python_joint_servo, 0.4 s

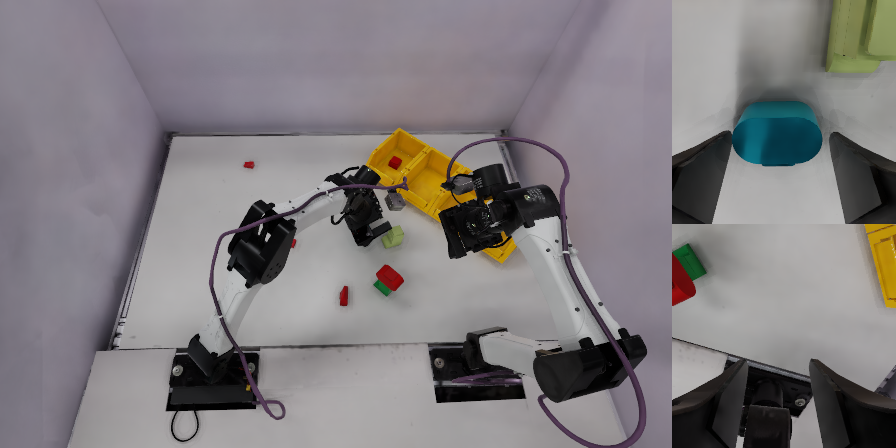R joints 11 68 75 -76 -4 -8, 206 -256 212, 33 13 -94, 35 -94 0, 48. L joints -43 133 108 -41 13 26, 363 -59 25, 14 -42 -90, -95 -31 0, 82. Camera -159 38 931, 51 -2 -86, -2 -100 1
right.servo_j([0.192, 1.194, 1.311, -1.331, -0.066, -0.146])
right.gripper.move(0.048)
left.servo_j([-0.756, 2.319, 1.876, -0.720, 0.225, 0.460])
left.gripper.move(0.082)

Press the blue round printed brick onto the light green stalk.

left.servo_j([-0.761, 2.336, 1.902, -0.706, 0.223, 0.440])
